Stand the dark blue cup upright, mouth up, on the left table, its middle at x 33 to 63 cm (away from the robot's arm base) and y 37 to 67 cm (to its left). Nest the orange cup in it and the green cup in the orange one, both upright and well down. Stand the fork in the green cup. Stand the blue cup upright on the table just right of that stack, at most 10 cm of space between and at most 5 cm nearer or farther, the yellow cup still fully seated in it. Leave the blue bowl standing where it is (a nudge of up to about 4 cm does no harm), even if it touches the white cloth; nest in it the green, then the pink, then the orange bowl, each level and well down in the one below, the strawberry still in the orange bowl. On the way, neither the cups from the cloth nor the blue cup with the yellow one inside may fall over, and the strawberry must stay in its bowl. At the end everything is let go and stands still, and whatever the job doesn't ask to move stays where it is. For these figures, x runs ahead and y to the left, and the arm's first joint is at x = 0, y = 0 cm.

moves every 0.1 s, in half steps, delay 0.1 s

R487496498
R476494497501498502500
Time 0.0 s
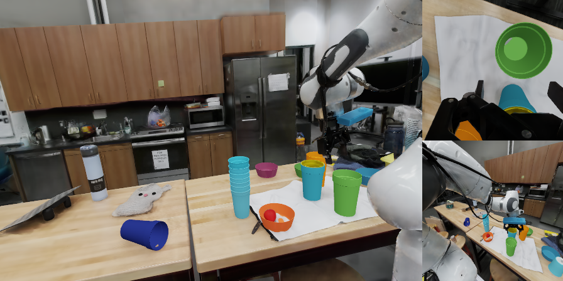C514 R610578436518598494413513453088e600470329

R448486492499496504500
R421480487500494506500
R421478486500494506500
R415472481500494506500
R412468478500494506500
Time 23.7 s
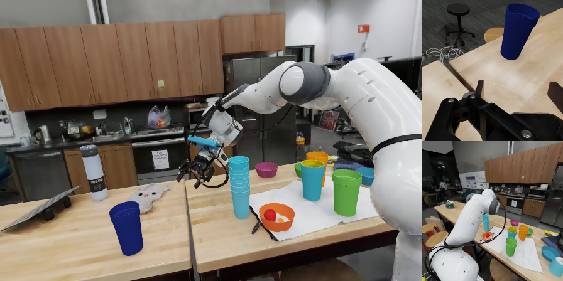C514 R467590440444548432420489559088e570507397

R558488556519488501500
R544490545515490502500
R547490547515490502494
R552492549517488501494
R562494555519486501494
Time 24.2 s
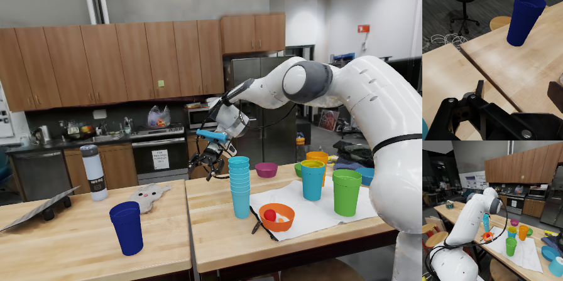C514 R479588448449556435417487554085e573506397

R548494544515488502500
R551494546515488502495
R555494546515488502495
R565494550517486501495
R550496542515488502500
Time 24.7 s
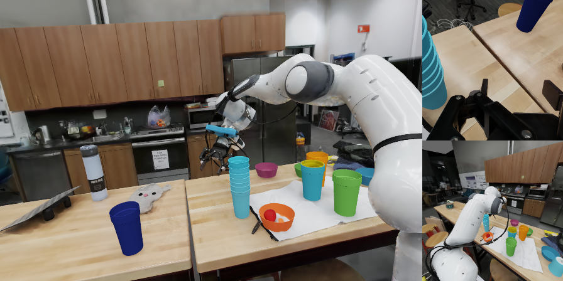C514 R491586457454563438414485549077e575506398

R553494541515488502494
R558496542517486501495
R567494545519486501495
R550496537515488502500
R556494536515488502494
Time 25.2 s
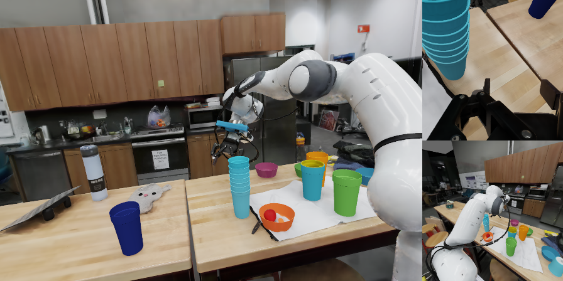C514 R505585464458570442411483543071e578505398

R560496535517486501495
R571496538519484501500
R555496530515486502500
R558494529515486502495
R563494530516486499495
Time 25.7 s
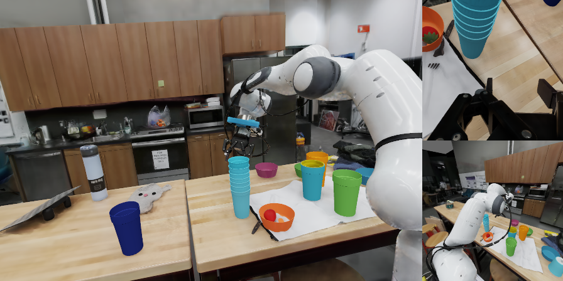C514 R518584471463576447409482537065e582503397

R573496531518484499500
R557496523515486500500
R560496520515486502495
R566498518515486502495
R576500518516484499500
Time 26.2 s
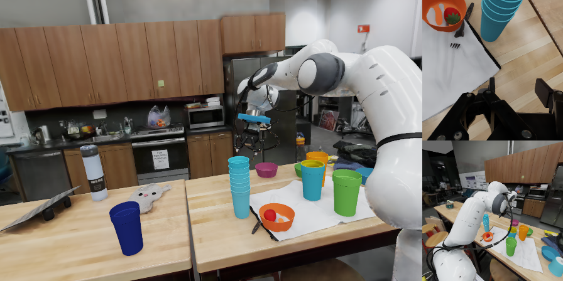C514 R532582476468582452407482531058e585500396

R558502514515486500500
R560502512516486499494
R564504513519486501494
R573504516521486500500
R558504512517488501500
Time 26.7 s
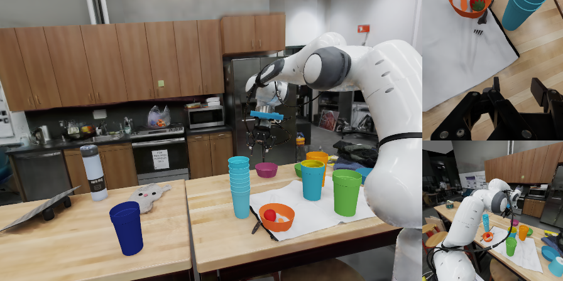C514 R547580479473586457405482525049e588497393

R562504511519486501500
R566504512520486498500
R574506512522484498500
R557506509516486499500
R558504506516486499494
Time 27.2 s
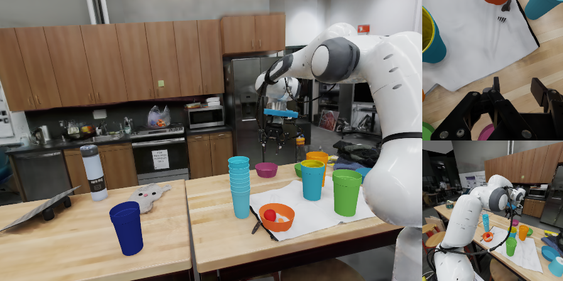C514 R562579481477591465403483519049e591492389

R565506508518484499494
R574506510522484498495
R557506509518486499500
R560506506518486499500
R564506506518484499500
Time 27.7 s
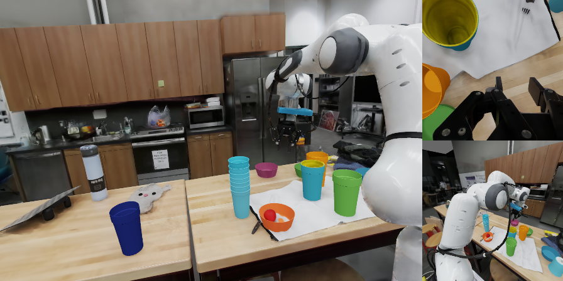C514 R577578482481594472402484513043e595488384

R574508505520484498500
R558508506516486499500
R559508504518484499500
R564508506520484498500
R573508506522482496500
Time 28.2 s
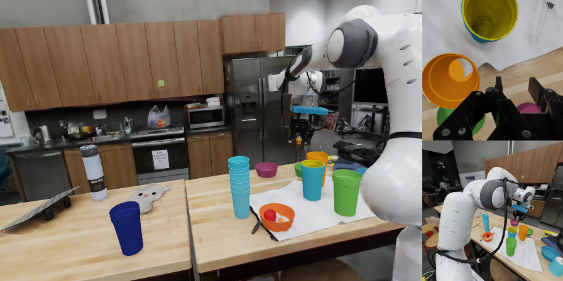C514 R591578483484596479401485508043e597485380

R556508505518484497500
R559508504518484497500
R564508504518484497500
R571508507520484496500
R558508506516484497500
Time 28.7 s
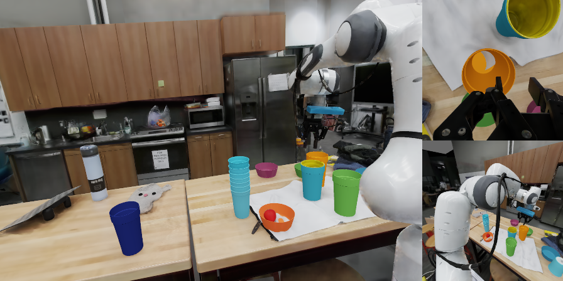C514 R606578482487598487401487502043e600482375

R550508506516486497500
R540508509513486496500
R532508511513486496500
R526508511512486497500
R520508511512486497500
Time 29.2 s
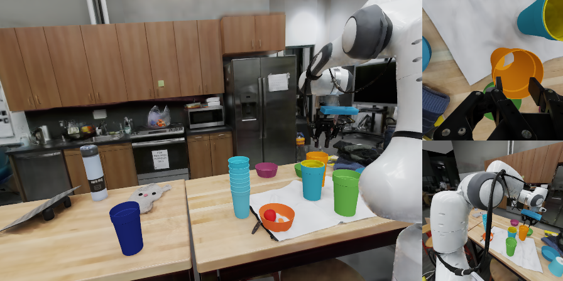C514 R618578481489599493401489498043e602480372

R516506512510488497500
R514506513510488497500
R512506513510488499500
R512508513510488499500
R512508513508490500500
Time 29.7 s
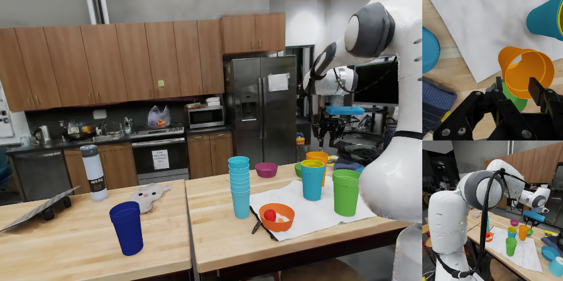C514 R622578481490599496401490496043e602479371

R504508513508490498500
R498506515506490498500
R492506515506490498500
R492506515506490498500
R492506515506490498500
R492506515506490498500
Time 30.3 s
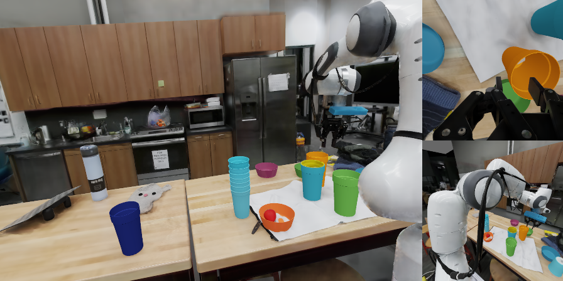C514 R624578481491600497401491495043e603479370

R491506513504492499500
R491506511
R492504509
R495504506
R499504504
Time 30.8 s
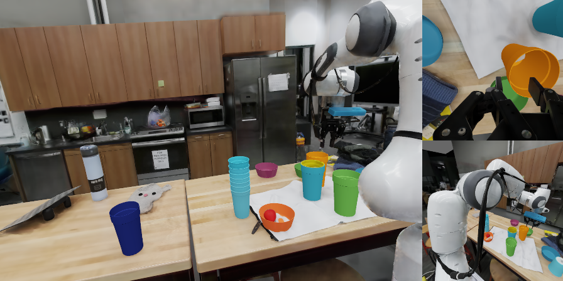C514 R623578482491600499401491491043e602479370

R503504503
R503502503
R503502503
R503502503
R503500503
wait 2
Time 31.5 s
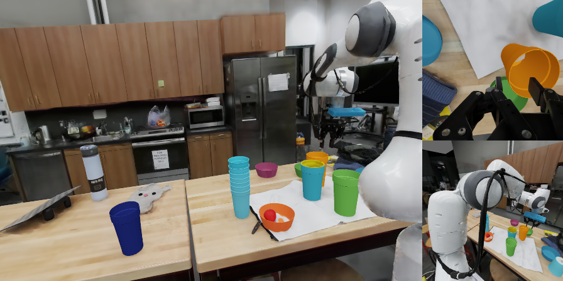C514 R623579483492600499401491490043e602479370

R503498503
R503498503
R503498503
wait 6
R497512497
R495524497
R495536497
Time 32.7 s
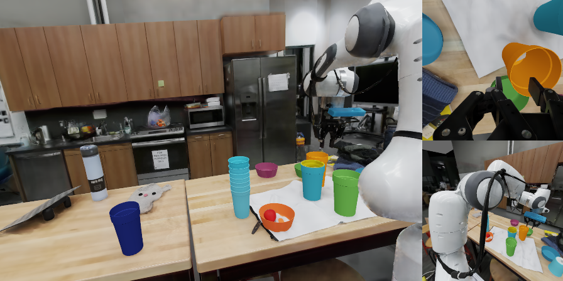C514 R624579483492600499401492491043e603480371

R493542498
R493544498
R491538496
R488530495
R488526495
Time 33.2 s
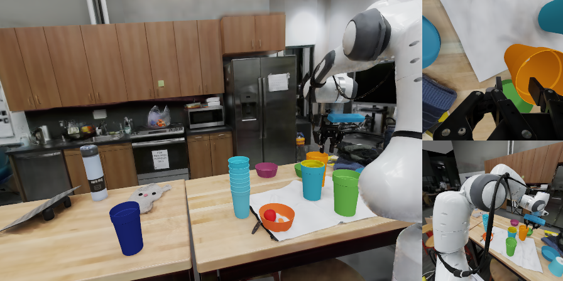C514 R624586484492600498401492491043e603481374

R486522494
R486522494
R486522494
R486518494
R486512494503500503491
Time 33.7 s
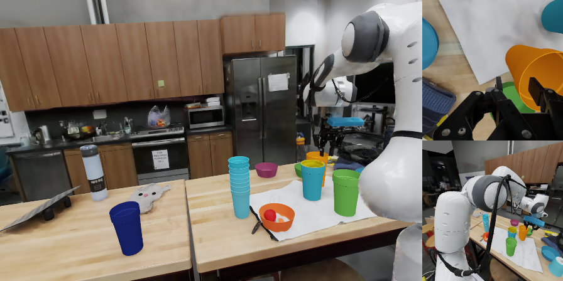C514 R624589484492600498401492491043e603482375

R486508494503500503491
R486504496503500503492
R486504496
R486504496
R486502494
